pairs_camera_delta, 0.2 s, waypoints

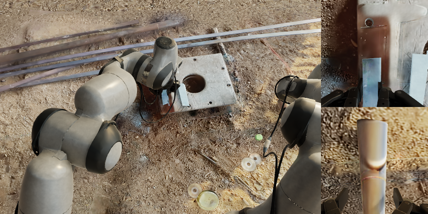R 594 61 1211, 2 56 83, 99 -14 7, 80. L 16 -54 1205, 0 46 89, 99 -14 8, 28. Camera 1128, 0 -49 -87

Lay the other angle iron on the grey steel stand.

R: position x=+4 y=+2 z=+14 rotation rx=+0.1 ry=-0.5 rz=-0.2 grip=+1 | L: position x=+1 y=-1 z=+1 rotation rx=+0.3 ry=+0.1 rz=+0.0 grip=-28
